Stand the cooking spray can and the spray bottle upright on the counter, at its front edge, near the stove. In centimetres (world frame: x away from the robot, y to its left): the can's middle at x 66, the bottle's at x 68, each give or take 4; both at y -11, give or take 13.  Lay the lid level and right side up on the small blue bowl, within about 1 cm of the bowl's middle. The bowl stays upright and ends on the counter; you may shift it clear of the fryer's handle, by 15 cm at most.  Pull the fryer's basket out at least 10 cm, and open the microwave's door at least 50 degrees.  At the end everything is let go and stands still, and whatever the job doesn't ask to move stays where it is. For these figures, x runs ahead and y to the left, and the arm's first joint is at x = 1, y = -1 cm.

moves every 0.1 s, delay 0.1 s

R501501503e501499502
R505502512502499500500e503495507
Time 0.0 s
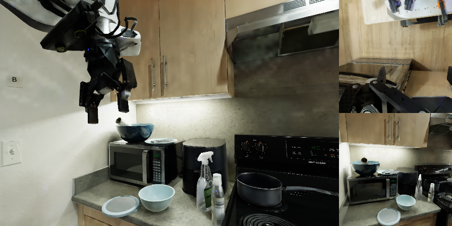C499 R466507335514596475415525547088e402442246

R511505526504499500500e507490516
R518509542507498500500e512484527
R526514558509498501500e518478540
R533518571511498502500e524474552
R540521582512499503500e531472564
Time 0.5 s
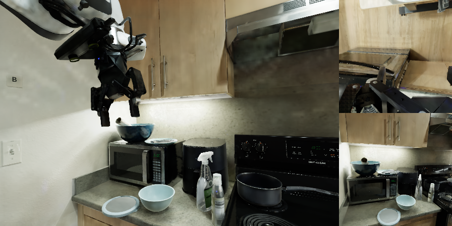C499 R470510346517597483414523546088e405440251

R547526590513499503500e537473573
R554531595515499503500e543477580
R560537597516499503500e549482584
R565543596516500502500e554490585
R569548592517501501500e558498585
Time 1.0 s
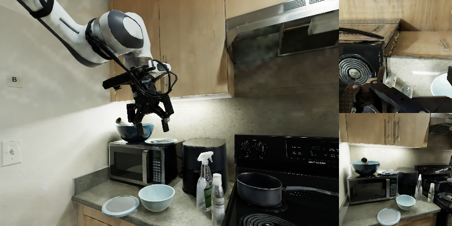C499 R487521378518598504414514548088e417432273

R571552587517502500500e560506583
R572555580517502499500e560514580
R572556571516503498500e559521574
R570555561515504497500e557527568
R566553552514504496500e554531560
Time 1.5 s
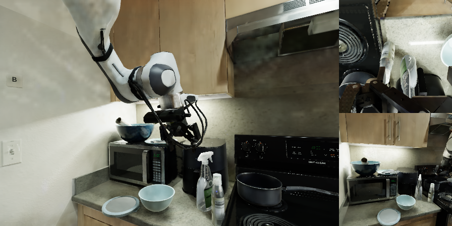C499 R512541406521595525416504554088e437434300

R559549543513504496500e549533551
R552544535512504496500e543532543
R544537528510503496500e536530534
R535528522508502496500e529525526
R525517516506501497500e520518517
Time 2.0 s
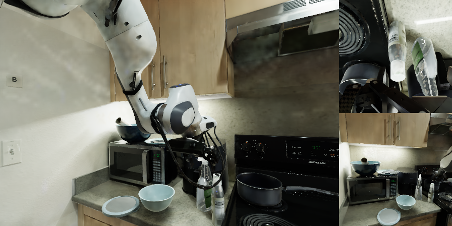C499 R530560417528589536420501559088e452444316

R516507512504500498500e512511509
R510499509503500499500
R506495507
R505495506
R504496505
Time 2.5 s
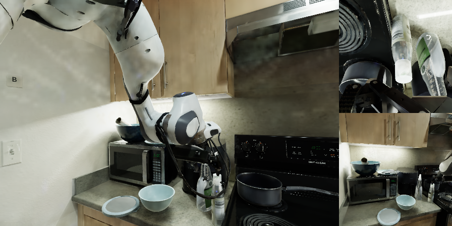C499 R535563419530587538420501560088e456447320

R504497504
R504498503
R503499502
R502500502
R501501502
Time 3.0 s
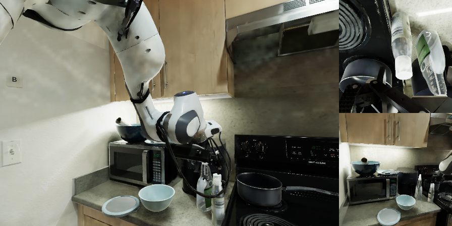C499 R536562420530587540420500560088e457447320

hold
hold
hold
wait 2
R507511505500500500493
R514522510500500500493
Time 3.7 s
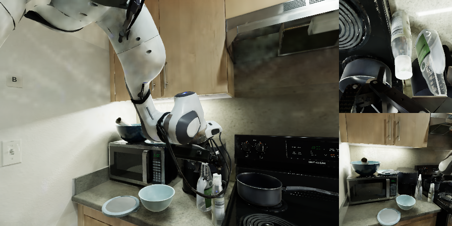C499 R536563420530587540420500560087e458449321

R521533516500501500487
R524538519500501500493
R520531516500501500495
R518527515
R516521514
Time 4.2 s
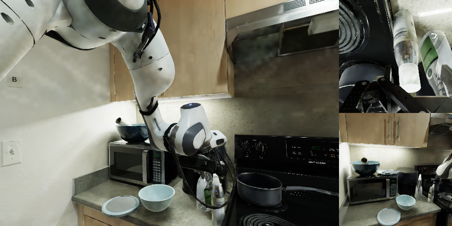C499 R541572424529587539421499561073e463455326

R514517512
R511512509
R510511508500500499495
R508510506500500499495
R507509506500500499495
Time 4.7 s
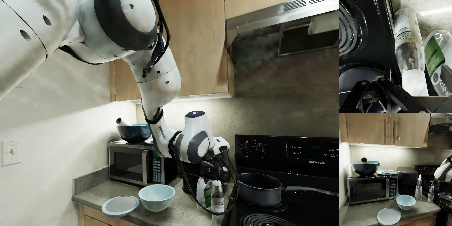C499 R545579428529587540421499561071e467462330

R507509505
R506507504
R506507504
R505506504
R505505503
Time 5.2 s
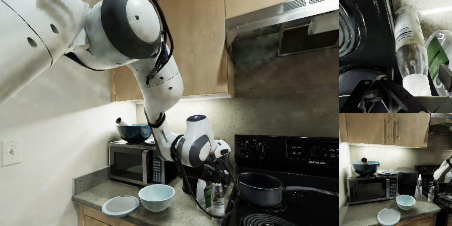C499 R546582429529587540421499561068e468465332

R504504503
R503503502
R503501501
R502500500
hold
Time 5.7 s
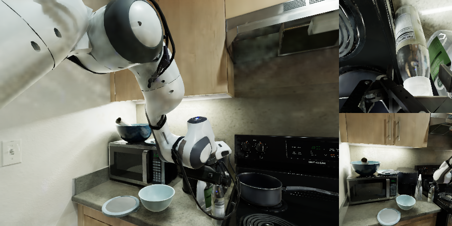C499 R547584430529587540421499561068e469466333

R502500500499500499460
R502500500499500499460
R501500500499500499460
R499500500499500499460
R498501501499500500460
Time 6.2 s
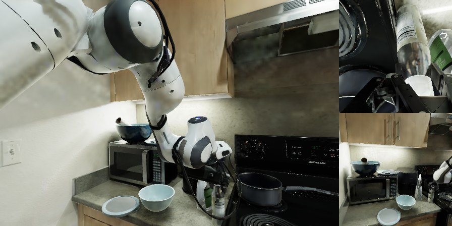C499 R548583430530587540421499561045e469466333

R499501500500500500460
R499501500500500500460
R500501500500500500460
R500501499
R500501499
R500501500
R500501500
R500501500
R500501500
R500501499
R500501499
R500492499
R500482499
R500480499
R500477499
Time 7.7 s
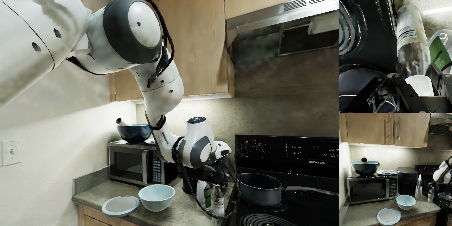C499 R547583430531587539420500561043e468466333

R484478496
R469480492500498501490
R467482491
R458483487500498501490
R453483485500497501490
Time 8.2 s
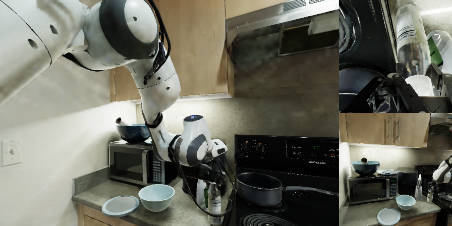C499 R543582431530587540419500559043e466464333

R459483485
R456483484500498500490
R453483483500497500490
R461483484
R459483483500498500490
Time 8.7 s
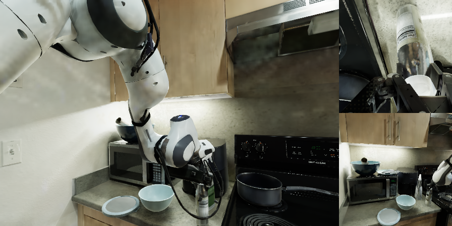C499 R530582430528587541417500556043e462459332

R460482482501498500490
R463483483
R466486483501498499490
R471488484
R475489485
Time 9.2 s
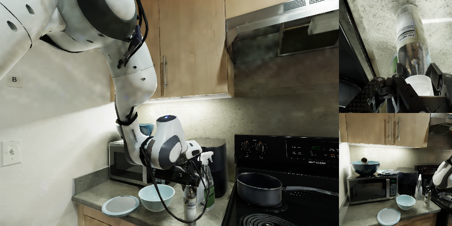C499 R516582427525587542415499552043e456455330

R480489487500500500490
R484488489
R490488490
R494490491
R496492491
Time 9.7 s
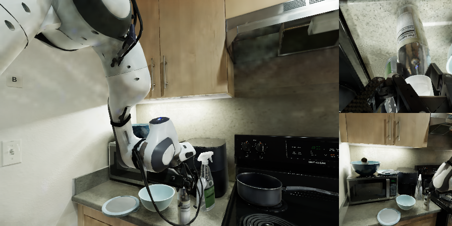C499 R510584426525587542414500551043e454454331

R496493491
R496495492
R496496492
R496497492
R496498492
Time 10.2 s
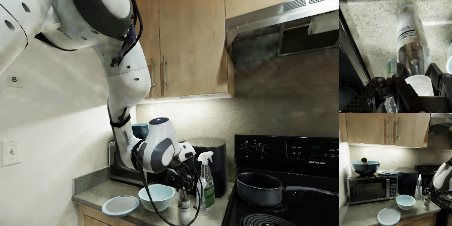C499 R510584425525587543414500551043e454454331

R496498492
R496498492
R496498492
R496498492
R496498493500500500523
R497498493499500500523
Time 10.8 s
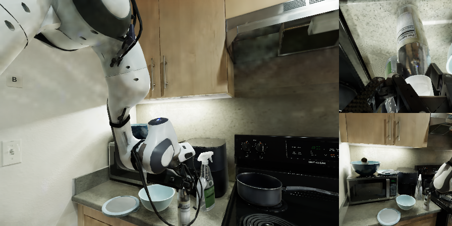C499 R510584425526586543414500552043e453454331

R497498494499500500523
R499496497500500500516
R500494501500500500507
R501494503
R501496502
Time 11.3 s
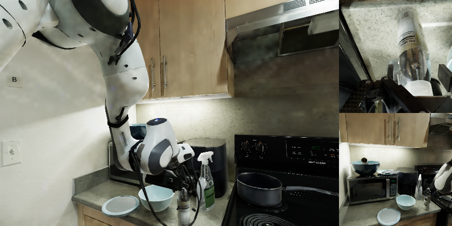C499 R509584423526587542414500552066e453453330

hold
hold
R499502500
R499502500
hold
hold
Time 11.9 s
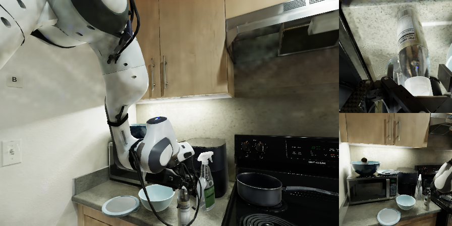C499 R509583423526587543414500552066e453452330

hold
hold
hold
R501500502
R501500502
R501500502
R502500501
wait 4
R500482501
R501462501
R504445507501503500500
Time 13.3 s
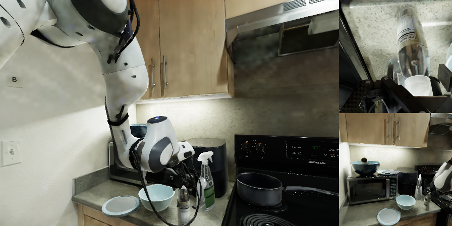C499 R509582424525587542414500552066e452452329

R507434512501505500500
R512440525501511499500
R516450536501515499500
R519466542500516499500
R521478544500516498500
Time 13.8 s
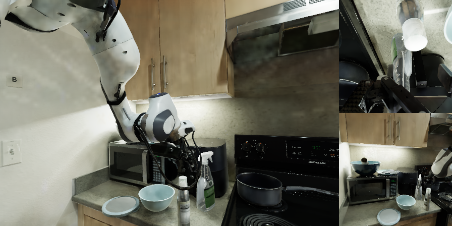C499 R514560431530586540421499562066e444446325

R525488541500514498500
R529493542500514497505
R530495542499514496505
R529495541499513496500
R523498533499509496500
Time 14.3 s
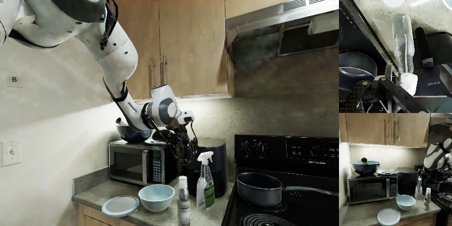C499 R520551444537586535435497576071e440450333

R521499530499508496500
R520500525499507496500
R519500523499507496500
R517500520499505497500
R515502518499504497500
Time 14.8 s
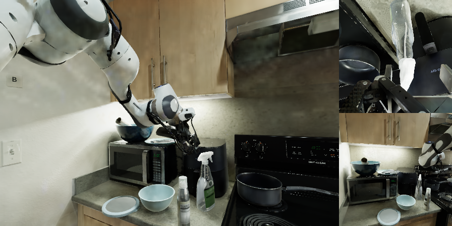C499 R525548453541586531443498582071e439456339

R514503515499504497500
R513503514499504497500
R512504513499504497500
R512504513499503497500
R511504511499503497500
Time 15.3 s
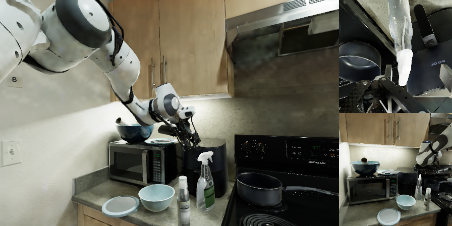C499 R527546457543586529447498585071e440460342

R510506509499502497500
R509507506499501497500
R507507504
R507507503
R506507503
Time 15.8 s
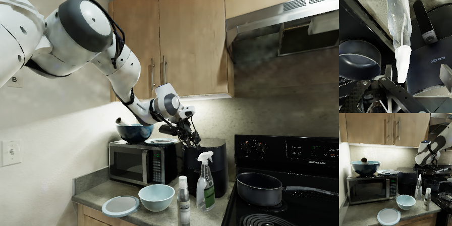C499 R528545459544585528449498586071e440462344

R506506503
R504505502
R503502501
hold
R501498500
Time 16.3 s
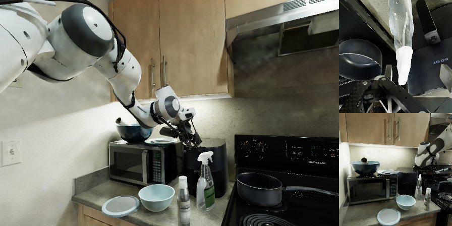C499 R530548460546585527449500586071e440464345

R500498500
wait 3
R507510501
R515520502
R521529505500500501493
R524533509500500501493
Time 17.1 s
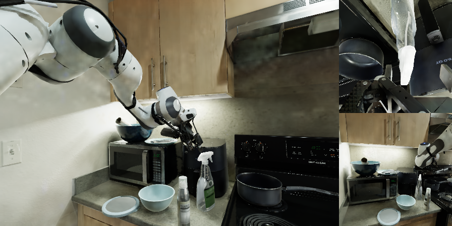C499 R532549459546585526450501586070e441465346

R519527511501499501495
R515524513
R511519514503498501500
R509516515503498501500
R508515514503498501500
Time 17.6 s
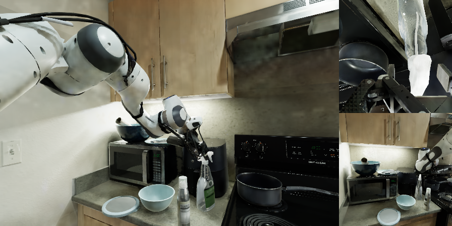C499 R538559459547585523451503587064e446472350

R507513513503498501500
R506512512503498501500
R506511512503498501500
R504508511503497501500
R503507511503497502500
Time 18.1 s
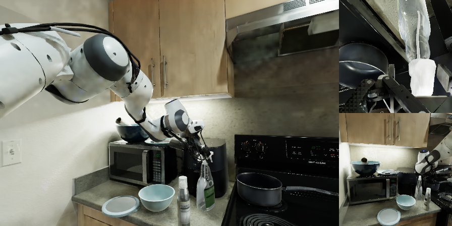C499 R541563461547585523452503587064e448476351

R503507510503497502500
R503506509503497502500
R502506509502497501500
R501505508502497501500
R500504508502497501500
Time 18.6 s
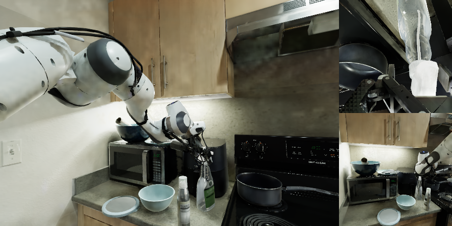C499 R542565462547585524452502587064e449478352

R500503507502497501500
R500502507502498501500
R500502507502498501460
R500502506502498501460
R500502504502498501460
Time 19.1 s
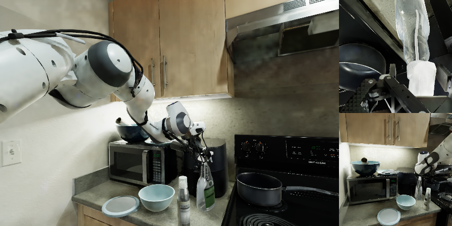C499 R542565463547585525451502587056e449479352

R500501502501499501460
R500500501500499500460
R499499500500500500468
R499499500500500500468
R499499500500500500468
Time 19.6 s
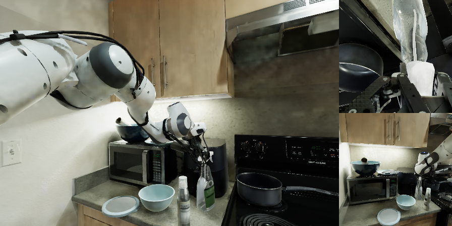C499 R542566464546585526449500586032e450480352

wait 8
R500490500
R500481499
R500478499
R499476499
R497479482499498500490
R495484466499496501490
R494487460499496501490
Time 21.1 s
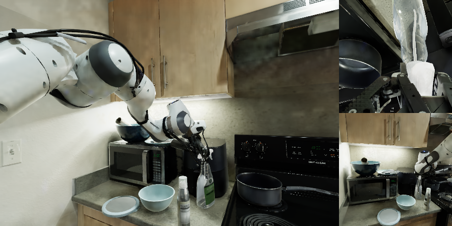C499 R543563464546584528448500586032e450478351

R490489450499495501490
R487489445499494501490
R484489448499494501490
R482489445499493502490
R481489443500492501490
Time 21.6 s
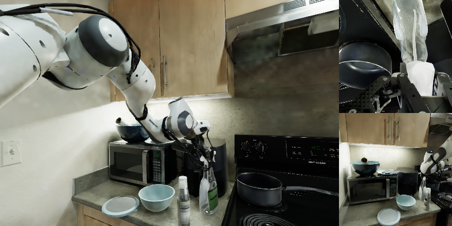C499 R543563451545584530444501583032e449468346

R482489448500492501490
R483489445500492501490
R483488445500492501490
R483488448500493501490
R484489452500493501490
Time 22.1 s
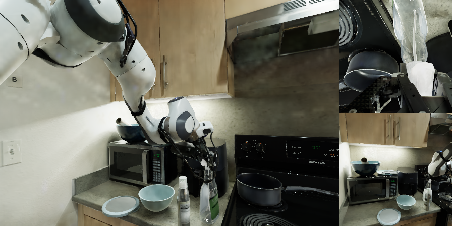C499 R540563435541585533437500578032e449457337

R484491459500494500490
R485492466501495500490
R487493471501495500490
R488493476501496500490
R491491481500497500490
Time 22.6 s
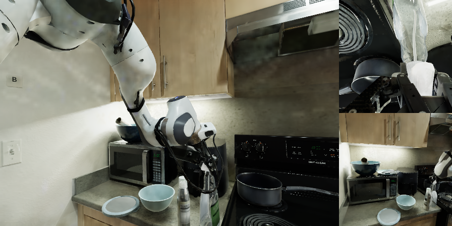C499 R537564424539585535433500574032e450451330

R492492486
R493493490
R493495492
R495496493
R496496493
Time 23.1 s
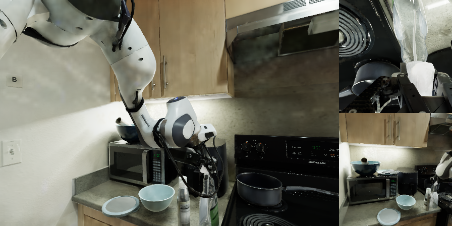C499 R536565422538586535432500574032e450450329

R497496493
R497497493
R497498493
R497498493
R497498493
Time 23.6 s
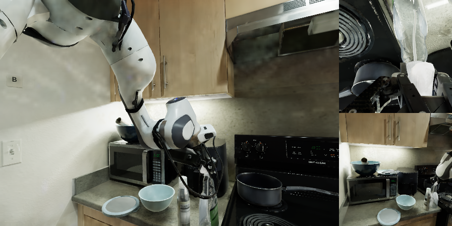C499 R536566422538585535432500573032e450450329

R497498493
R497498493
R497498493500499500526
R497498494500499500526
R498498495500500500526
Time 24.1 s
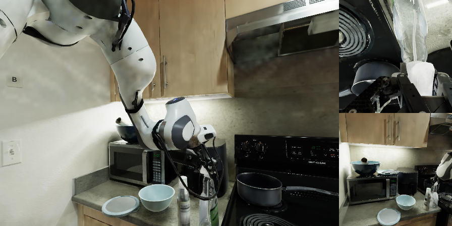C499 R536566421539585536432500573036e450450328

R497499496500500500518
R497501498500500500509
R498503499
R499503501
R500502502
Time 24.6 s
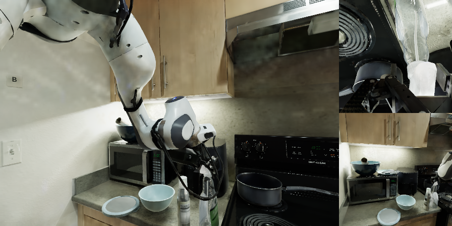C499 R535565420538585536431500573058e450449327

R500501502
R501501502
R501501502
R501501502
R501501502
R501501502
R502501501
R502501501
R502501501
R502501501
R502501501
R502501501
R502501501
R501501502
R501501502
hold
